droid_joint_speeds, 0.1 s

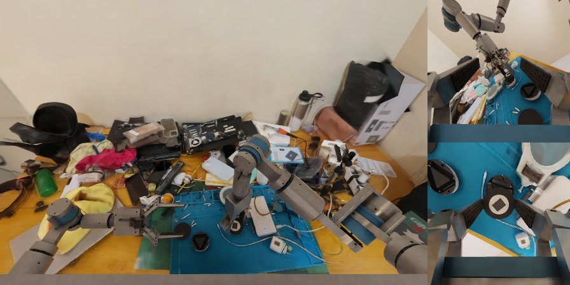R joints 150 -93 -139 -72 44 115 14, 365 -73 59, 0 0 -100, 64 -77 0, 65. L joints -85 -80 95 -95 -100 84 130, 331 107 177, 1 -100 1, -77 -1 -63, 81. Torso joints 55. Base. Camera 50 1 766, 74 1 -67, 0 -100 -1

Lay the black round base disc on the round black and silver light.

[-0.12, -0.10, 0.22, 0.06, -0.37, 0.02, -0.27, 0.35, 0.00, 0.00, 0.00, 0.00, 0.00, 0.00, 0.00, 0.11, 0.000, 0.000, 0.000, 0.00]
